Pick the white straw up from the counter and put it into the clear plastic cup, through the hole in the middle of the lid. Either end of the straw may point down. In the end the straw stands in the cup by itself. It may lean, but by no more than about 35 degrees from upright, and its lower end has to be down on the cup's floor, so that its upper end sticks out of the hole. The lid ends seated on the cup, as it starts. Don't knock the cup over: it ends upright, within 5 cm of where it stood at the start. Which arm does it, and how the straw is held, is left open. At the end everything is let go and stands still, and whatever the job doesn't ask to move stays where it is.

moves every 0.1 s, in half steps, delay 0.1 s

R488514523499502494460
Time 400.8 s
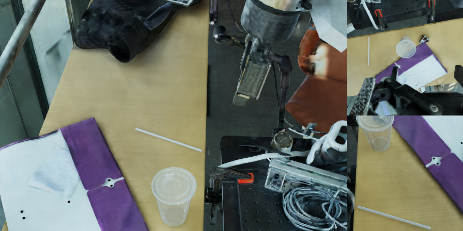C544 R526620388482598503477499403085e657562383

R478528547497502489460
R474530554497502489460
R463536569497502486461
R456536576498502485476
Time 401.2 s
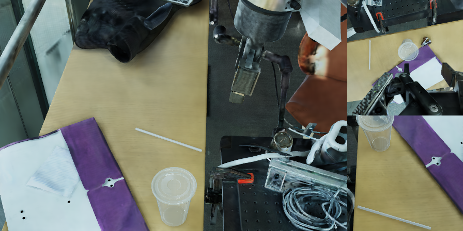C544 R525624392486599501475498403048e654560383

R450536582499502483486
R456524567501500487500
R454526568501500487500
R453528572499500486500
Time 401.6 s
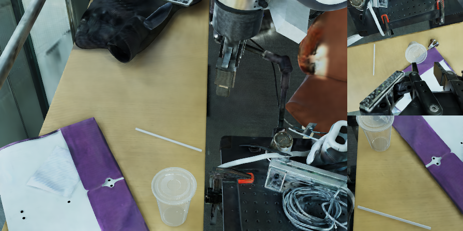C544 R520631402494600499473498404028e643554385

R453534581501500484500
R457526570499500486500
R456532572499500486500
R453536572499500486500
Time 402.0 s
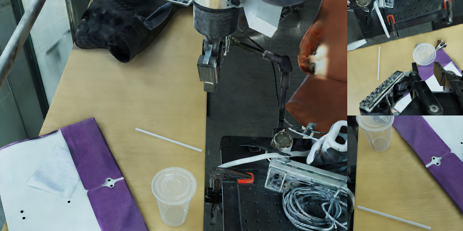C544 R516636411501600497471498404028e631550387

R453540581499500486500
R458532568500500488500
R456536572499500486500
R455538573499500486500
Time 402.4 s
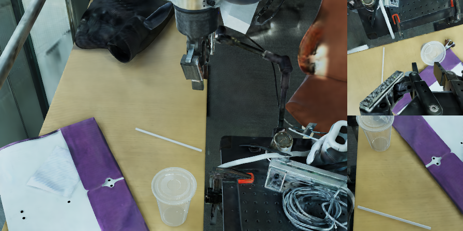C544 R511643420508600495469498405028e618548390

R454544579499500483500
R463536569499498486500
R463540569499498483500
R464544570499500483500
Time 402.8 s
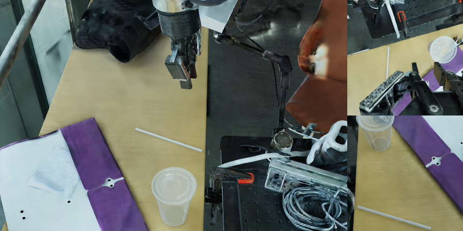C544 R506650428514599493467498406028e605548394

R464548574497500482500
R470536564496500483500
R470542564497500482500
R467544562495500481500
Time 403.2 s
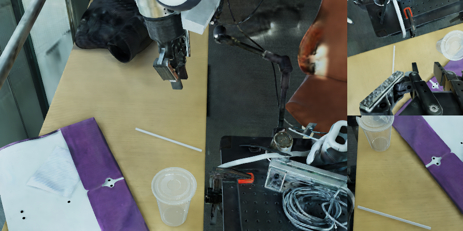C544 R502658437521597491466499406028e592551398

R465552565494500480500
R469542554493500484500
R468548556493500484500
R468552553493500484500
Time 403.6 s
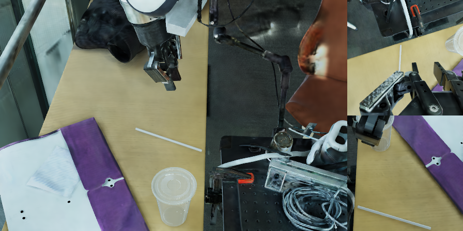C544 R499666445528595490464501407028e580556403

R465558554492502483500
R468546544492502486500
R468554544491502485500
R468560541489502484500
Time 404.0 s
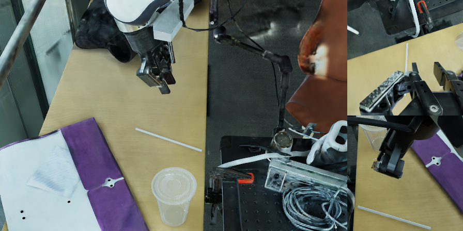C544 R496675452535593488463502407028e569563408

R467568543489502484500
R469556535488502488500
R468562532488504488500
R471566529487504487500
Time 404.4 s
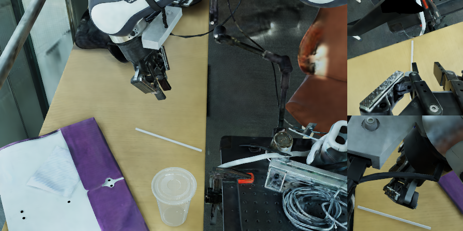C544 R493685458542589485462503407028e558572413

R471572532488504485500
R473558525488504488500
R473564521488504488500
R476560516490504489500
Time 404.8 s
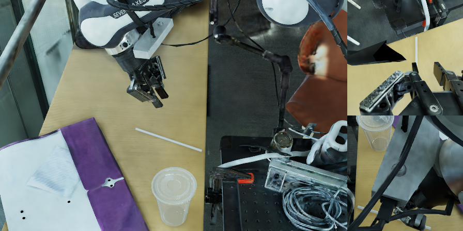C544 R492696462548586482460502408028e550584418

R478556512489502491500
R480550509491502492500
R481538505490502494500
R482528503491502495500
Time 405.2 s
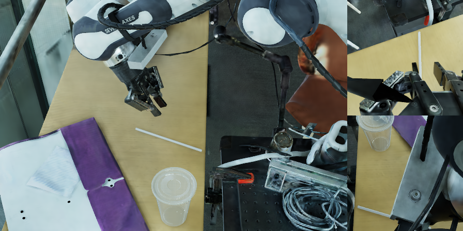C544 R491705464553582479460503408028e545594421

R483522501490502496500
R484516499492504498500
R488514497492504498500
R488514497492504498500
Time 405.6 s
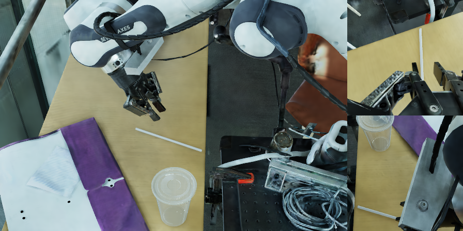C544 R490710465555580478460503409028e543601423

R489514495492504498500
R489514495494504499500
R489510495493504500500
R489504495493504500500
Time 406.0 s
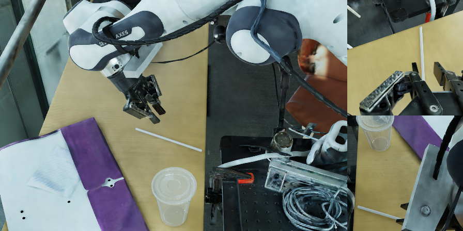C544 R490712466557579477459503409028e542605424

R490498494494504501500
R490494494494502501500
R490494494494502501500
R490494494494502501500
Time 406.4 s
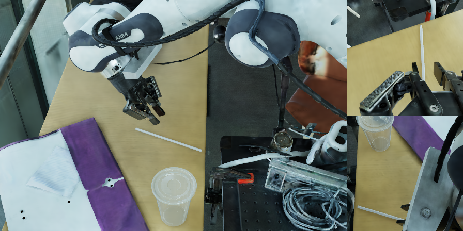C544 R490713466557579477459502409028e542606424

R491496495
R494498499
hold
hold
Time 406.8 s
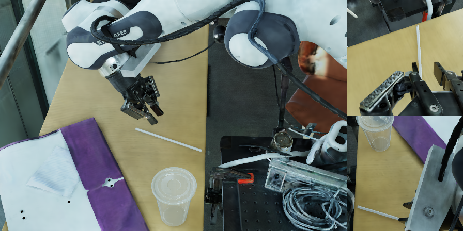C544 R488712465556579475458500409028e542607425

hold
hold
hold
hold
